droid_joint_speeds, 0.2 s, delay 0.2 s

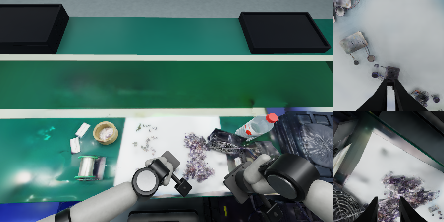R joints -72 53 -80 -96 -94 -66 -6, 378 -222 122, 0 0 -100, -55 83 0, 22. L joints -55 22 -78 -88 -26 16 -68, 425 -1 25, 0 0 -100, -71 70 0, 8. Camera 377 3 666, 43 -3 -90, -2 -100 2

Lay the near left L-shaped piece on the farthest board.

[0.00, 0.00, 0.00, 0.00, 0.00, 0.00, 0.00, 0.75, 0.05, -0.03, -0.01, 0.07, -0.04, -0.02, 0.04, 0.98]
